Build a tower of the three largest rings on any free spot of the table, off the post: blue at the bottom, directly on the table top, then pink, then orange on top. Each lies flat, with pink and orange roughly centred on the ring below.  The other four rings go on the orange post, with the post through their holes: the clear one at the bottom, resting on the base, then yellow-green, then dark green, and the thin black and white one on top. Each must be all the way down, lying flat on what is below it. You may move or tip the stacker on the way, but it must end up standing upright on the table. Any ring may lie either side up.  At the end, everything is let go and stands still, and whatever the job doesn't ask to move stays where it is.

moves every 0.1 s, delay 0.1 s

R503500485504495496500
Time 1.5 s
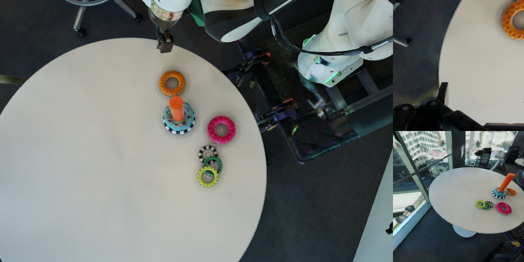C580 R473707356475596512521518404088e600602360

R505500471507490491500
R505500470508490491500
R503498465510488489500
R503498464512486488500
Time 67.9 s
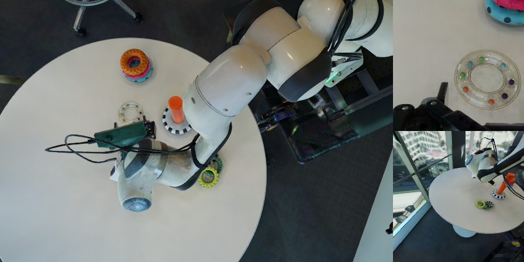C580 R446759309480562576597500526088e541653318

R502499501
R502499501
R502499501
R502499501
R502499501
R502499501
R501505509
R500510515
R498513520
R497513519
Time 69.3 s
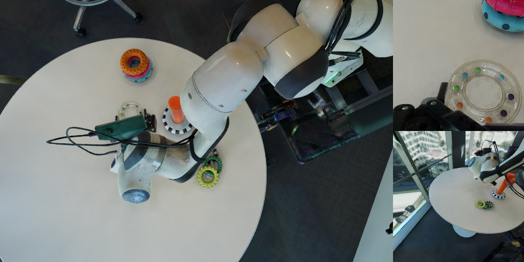C580 R446762316481561577597498525088e540653319

R494513508
R494514507
R494514507
R495512505
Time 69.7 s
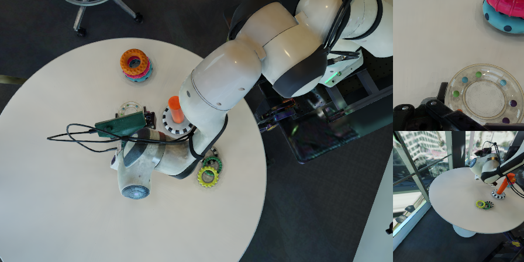C580 R446764318481561577597498525088e540653320

R495511503
R496510501
R496509500
R496509500
R496509500
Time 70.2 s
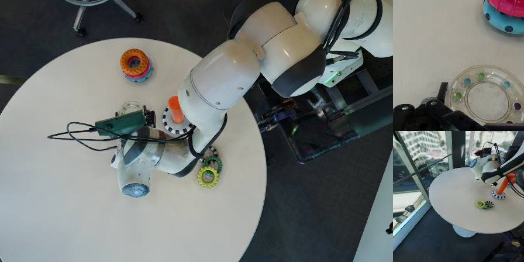C580 R446765318481561577597498526088e539653320

R497507501
R498505501
R498502501
hold
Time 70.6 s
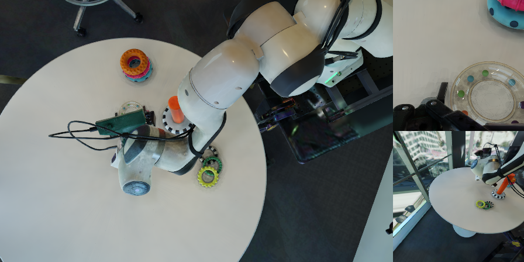C580 R445767319480562576597499526088e539653321

hold
hold
hold
R500499499500500500460
R500499499500500500460
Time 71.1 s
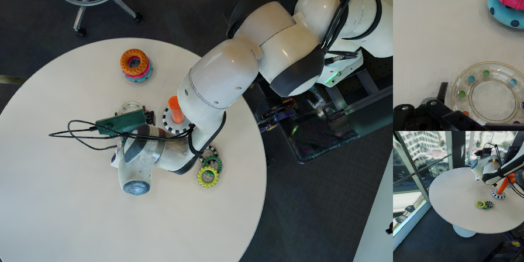C580 R445767319480562576597500526084e539653321

R500499499500500500460
R500499499500500500460
R500499499500500500460
R500499499500500500460
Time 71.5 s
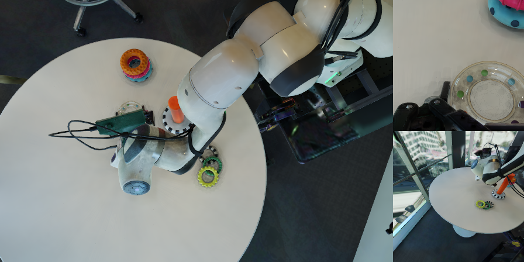C580 R445767319480562576597500526083e539653321

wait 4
R500491499
R500482499
R503465499
R507451500
R515437501
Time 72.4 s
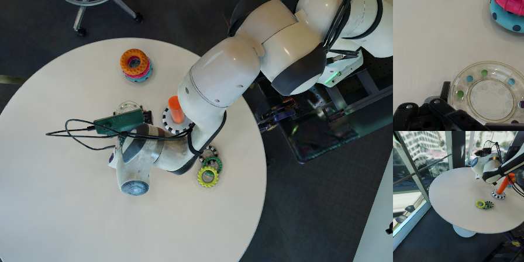C580 R443761318478562575597502526083e541649321

R524429502502500497490
R532425502502501496490
R536425502501501496490
R538426503501501495490
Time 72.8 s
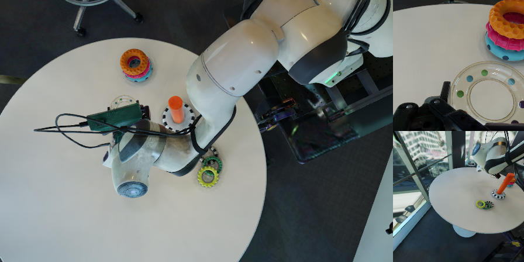C580 R445740317477561576597504526083e547638324

R538428504500500495490
R547436503500500495490
R557444502500500496490
R564464501501500496490
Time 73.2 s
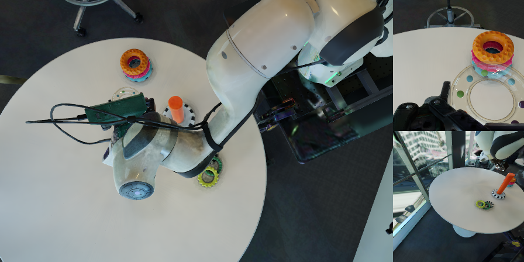C580 R453719316478561576597503526083e556626327

R567480501501500496490
R563493502501501496490
R550499505501501497490
R542499506
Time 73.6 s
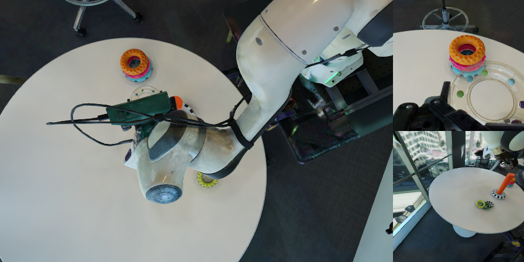C580 R468715314478561576596501527083e565618330

R537498505
R534498504
R531497502
R528497502
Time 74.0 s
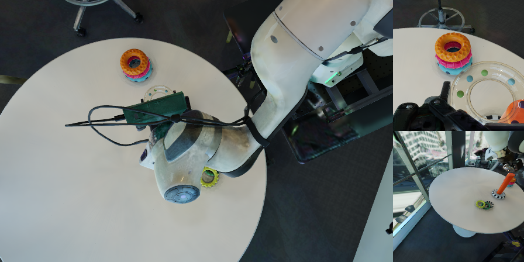C580 R475715314478561576596500527083e569615332

R525497502
R522497502
R521497502
R521496502
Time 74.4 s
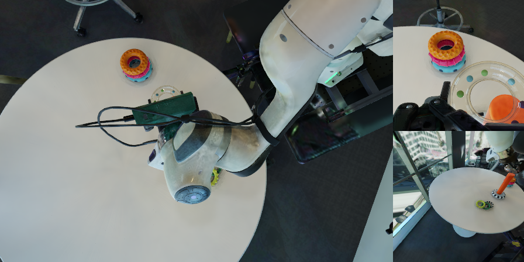C580 R479715314478561576596501527083e572614333

R520496502
R517496502
R514496502
R512497502
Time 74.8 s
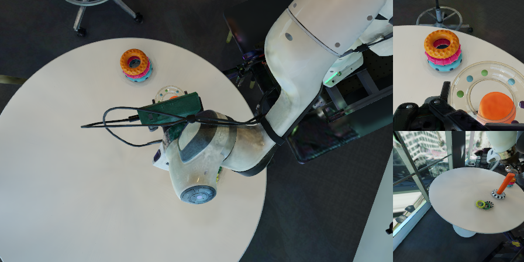C580 R482715314478561576596501528083e573613333

R511497502
R509497502
R506497501
R503498501
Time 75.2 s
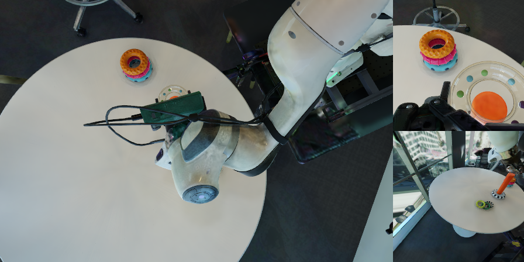C580 R484714315480561576597500526083e574612334

hold
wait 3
R499504500
R499508500
R499512500
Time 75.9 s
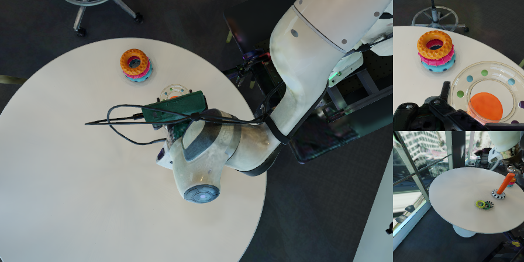C580 R485714315480561576597499526083e574612334

R498516499
R497519498
R495522497
R494524496
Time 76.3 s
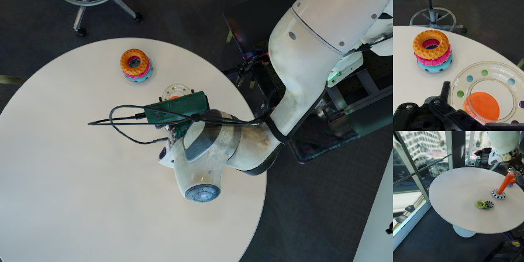C580 R486717316481561577597499525083e574613334

R493525495
R492535496
R493548496
R493561497
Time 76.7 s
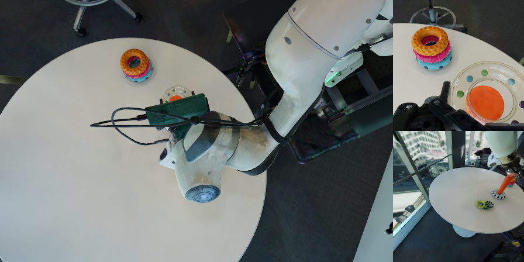C580 R486722315481561577597499525083e571614332

R492565499
R489556499
R488552499
R487548499
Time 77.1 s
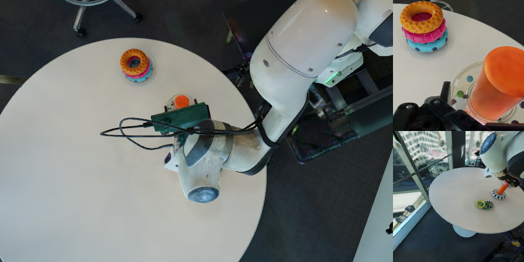C580 R488740315482561577597498524083e565620328

R487544498
R486533498
R486530497
R485526496
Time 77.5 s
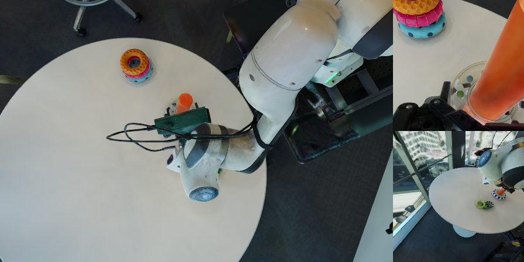C580 R488748316482561577597498524083e561623325

R485525496
R485524496
R485522497
R485520497
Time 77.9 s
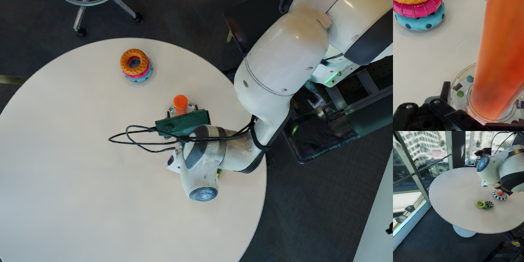C580 R488753316482561577597498524083e559626324

R485519496
R485518496
R485518496
R486516497
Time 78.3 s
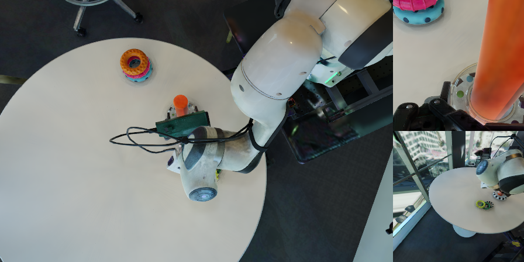C580 R488756316482561577597498524083e558627323

R486513497
R486510497
R486508496
R486508496
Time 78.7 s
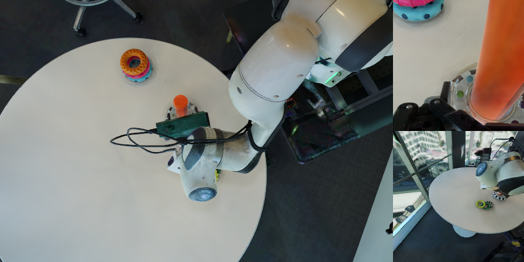C580 R487758315482561577597498524083e557629322

R488507497
R492506498
R496503499
hold
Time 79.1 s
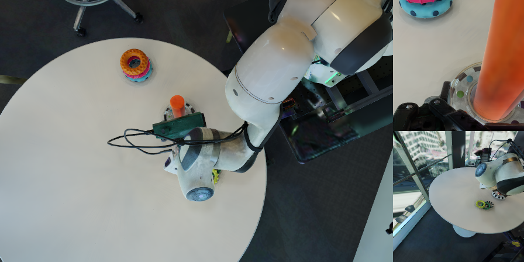C580 R484760315480561576597499526083e556630322

hold
R501498499
R501498500
R501498501
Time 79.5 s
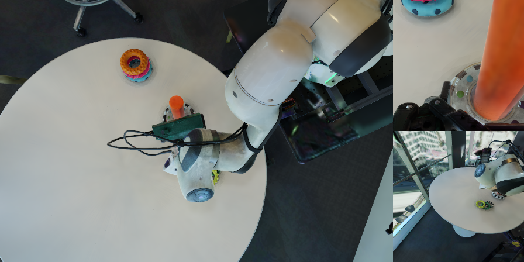C580 R484760314480561576597499526083e556630321

R501498501
R501498501
R501498501
R501498501
R501498501
R501498501500501500514
R501498501500501500505
R501498501500500500505
R502499501
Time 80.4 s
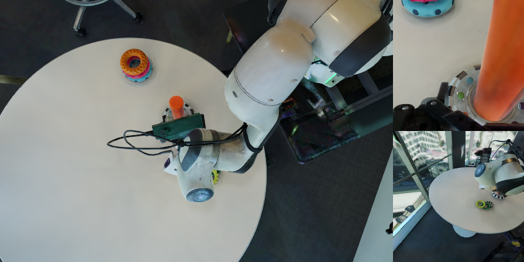C580 R484760315480561576597500526088e556630321

R502499501
R502500501
R503500501
R503500501
R503500501
R502500501
R504494493
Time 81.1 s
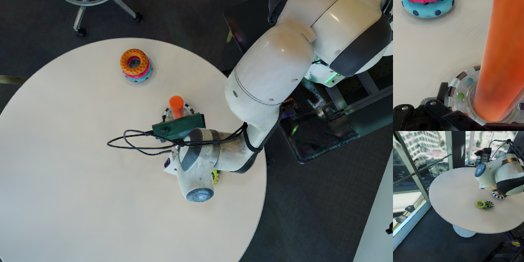C580 R484760315480561576597500526088e556630321

R505487485
R509476471
R512467460
R515471452500500498500
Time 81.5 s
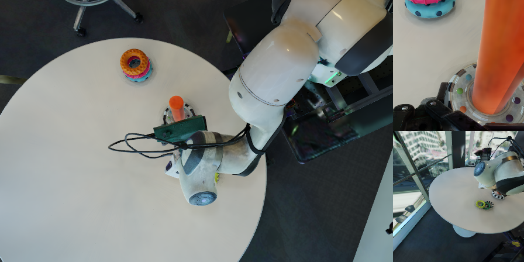C580 R486755310478561576596501527088e558629320

R517479450501499497500
R517488452502498495500
R518498454503498494500
R518506454503497493500
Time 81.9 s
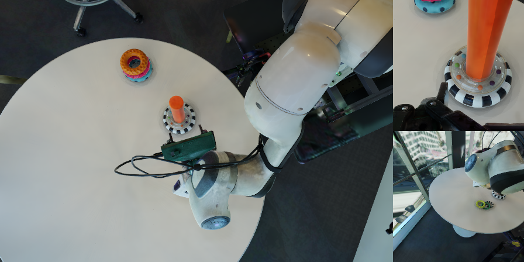C580 R492748296477561576596500529088e562628317

R518512454503497493500
R518515453504497492500
R518516452504497492500
R518516451504497492500
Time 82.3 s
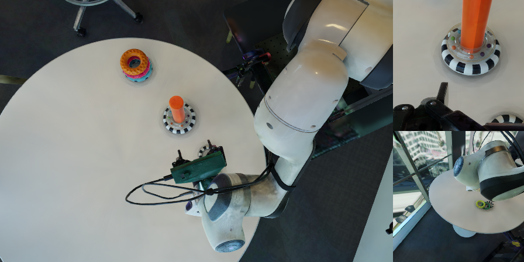C580 R499749283475560576594496534088e563632311

R518516450504497492500
R519516451504497492500
R518515453504498492500
R512514464503499493500
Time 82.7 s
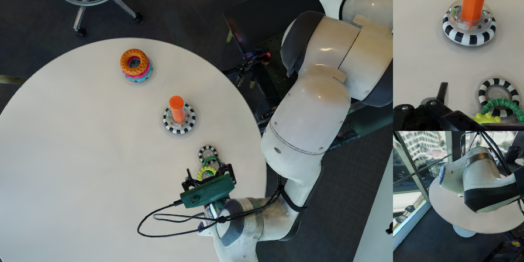C580 R505751270474559577592490539088e564638305

R510513469502500494500
R508512473502500494500
R507511476502500494500
R507511478502500494500
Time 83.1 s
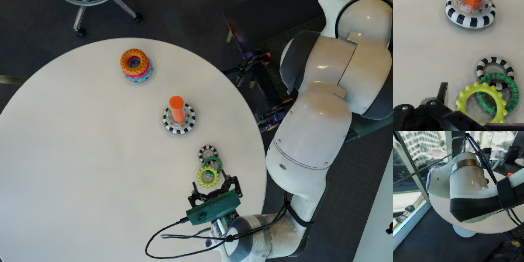C580 R508752263473558577590488541088e565643300

R507511480502501495500
R507511483502501495500
R506510485502501495500
R505510487502501495500
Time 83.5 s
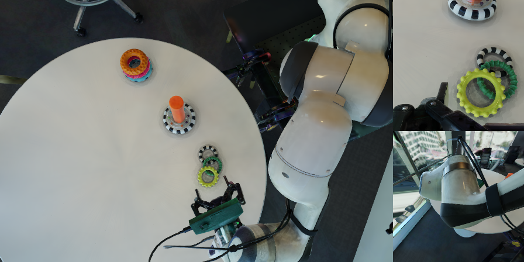C580 R510753258473558577590486542088e566646298

R505509487501501495500
R505509488501501495500
R504509490501501496500
R503508493501502496500
